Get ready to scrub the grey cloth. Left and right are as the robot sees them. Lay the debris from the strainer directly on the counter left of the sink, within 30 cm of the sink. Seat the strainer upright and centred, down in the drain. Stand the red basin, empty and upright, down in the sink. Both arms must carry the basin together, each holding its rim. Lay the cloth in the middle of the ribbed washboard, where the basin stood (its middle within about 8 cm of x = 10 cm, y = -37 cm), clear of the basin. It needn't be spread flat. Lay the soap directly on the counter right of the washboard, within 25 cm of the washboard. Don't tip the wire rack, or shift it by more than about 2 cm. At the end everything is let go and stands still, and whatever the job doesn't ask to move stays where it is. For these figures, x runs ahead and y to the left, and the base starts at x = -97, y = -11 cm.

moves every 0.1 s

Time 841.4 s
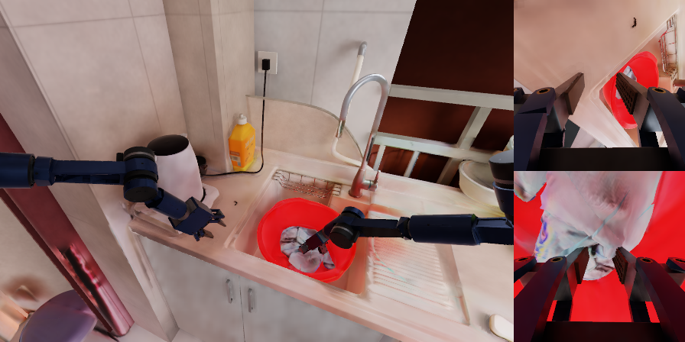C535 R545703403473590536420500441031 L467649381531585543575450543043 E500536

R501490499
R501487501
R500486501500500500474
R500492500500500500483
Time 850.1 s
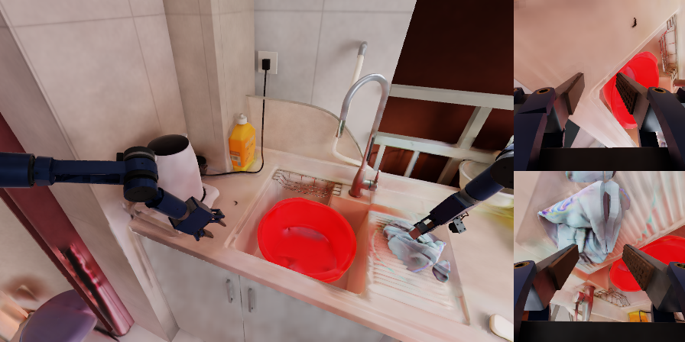C535 R617640368488596525409500459058 L467649381531585543575450543043 E500536

R510458480501501499500
R512448469
R510447460
R506452456
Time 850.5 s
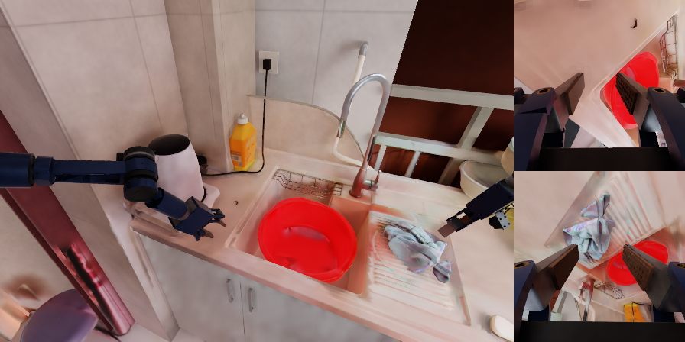C535 R621619352490596525408501460058 L467649381531585543575450543043 E500536

R501463456
R499476463500500501500
R498486478
R499494494
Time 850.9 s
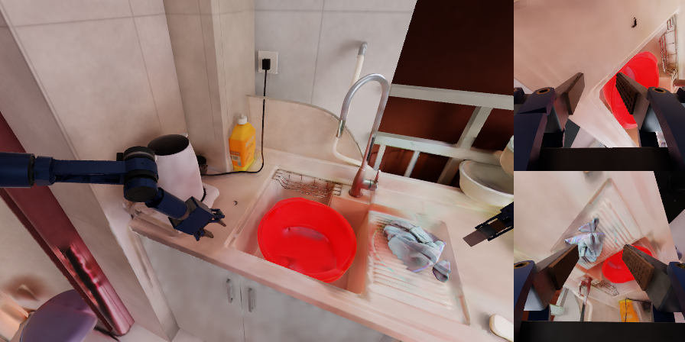C535 R621610339489596525408500460058 L468649381531585543575450543043 E500536

hold
hold
hold
hold
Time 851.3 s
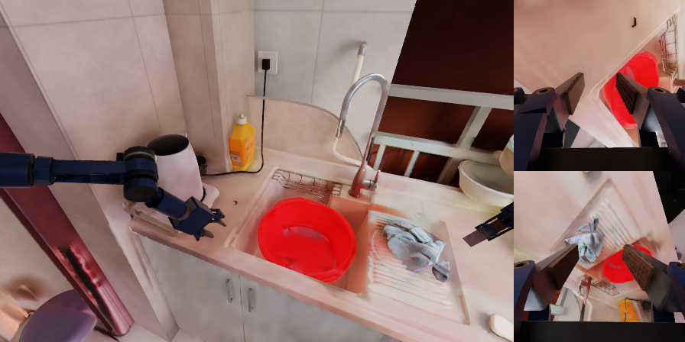C535 R621610339489596525408500460058 L467649381531585543575450543043 E500536

hold
hold
hold
hold
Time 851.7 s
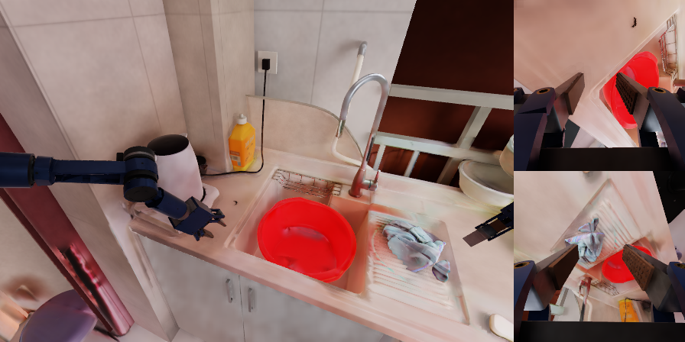C535 R621610339489596525408500460058 L467649381531585543575450543043 E500536

hold
hold
hold
hold
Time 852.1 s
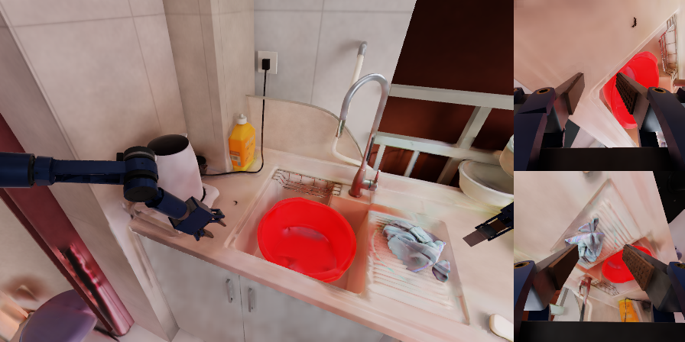C535 R621610339489596525408500460058 L467649381531585543575450543043 E500536

done
